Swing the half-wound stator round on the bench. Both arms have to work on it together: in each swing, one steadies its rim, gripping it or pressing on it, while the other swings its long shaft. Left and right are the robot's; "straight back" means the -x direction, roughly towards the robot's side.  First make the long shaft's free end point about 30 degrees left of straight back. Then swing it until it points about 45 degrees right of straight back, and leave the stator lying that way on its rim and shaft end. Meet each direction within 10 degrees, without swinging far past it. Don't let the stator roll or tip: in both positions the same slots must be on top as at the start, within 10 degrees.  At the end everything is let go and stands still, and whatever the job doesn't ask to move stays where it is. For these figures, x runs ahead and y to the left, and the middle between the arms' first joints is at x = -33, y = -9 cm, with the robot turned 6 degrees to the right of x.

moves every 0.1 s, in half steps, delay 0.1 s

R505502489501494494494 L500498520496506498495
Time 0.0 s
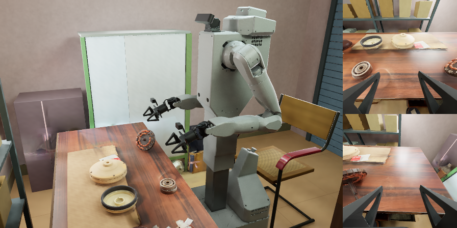C519 R454662680414538466463498593089e604646733 L495662568413538469467501594089e644646626

R509508475505486487494 L500504536492512497495
R512506462506476483491 L501504558487520495492
R511502454508472479494 L502504566483524494495
R507500471507482487500 L503504542487516495500
R505498473505482489495 L501504540489516495500
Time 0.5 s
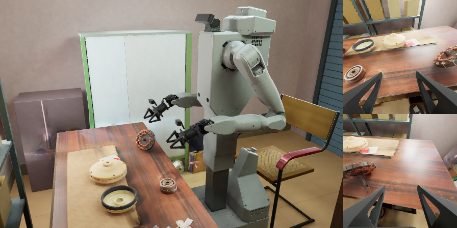C519 R456662674426551456449500586077e596648739 L495661582410538478481510598079e649644621

R514508462506476481495 L498504553485520494500
R517512456509470475491 L496502567481526494491
R504504461510470479494 L497506563481526494491
R504504463510470479491 L498508555481524492491
R506510467510472479494 L494506553481524492500
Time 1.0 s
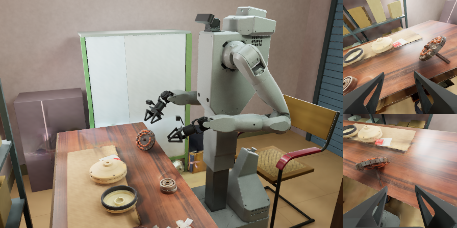C519 R460663664446564444432507573065e583649747 L494661596408539489498523597069e652643613

R506510469510472479491 L490504550481526494492
R511516473513466474495e268402690 L487502542481526496495
R515526472518460468492e235378684 L488506536479526496493
R515528472520454461494e213360668 L486508536479524494500
R509528489522462465500e239362647 L490508515487514495500
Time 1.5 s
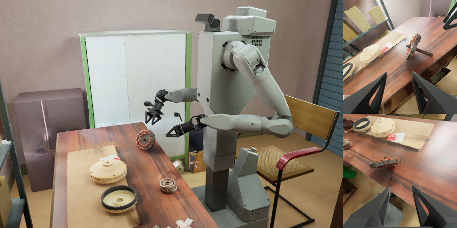C519 R463662654464568436422515560049e558644763 L492661611410543505523538590055e650643599

R508534499524460463494e237350629 L487506510488514497495
R505536507528458463494e241342610 L487510514486516498495
R498536516526464465500e265346590 L489508513488516497500
R493534523526466465495e281348572 L486510504488514497496
R489534527526468467495e297354556 L488512503487514495495
